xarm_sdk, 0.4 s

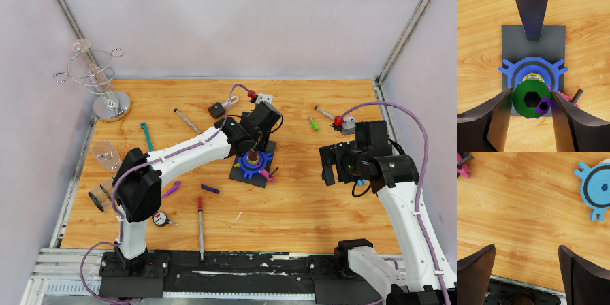R 218 -269 201, 55 15 -82, 27 -96 0, 69. L 348 -49 162, 68 -20 -71, -27 -96 1, 38. Camera -163 7 962, 50 3 -86, 2 -100 -2
right.set_servo_cartesian([218.2, -268.7, 201.0, -179.9, -34.7, 15.4])
right.set_gripper_position(627)
left.set_servo_cartesian([348.0, -49.1, 162.0, 179.4, -44.9, -15.4])
left.set_gripper_position(344)

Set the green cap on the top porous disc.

right.set_servo_cartesian([218.3, -268.7, 200.9, -179.8, -34.7, 15.4])
right.set_gripper_position(628)
left.set_servo_cartesian([346.6, -48.7, 145.4, 179.3, -45.0, -15.4])
left.set_gripper_position(3)
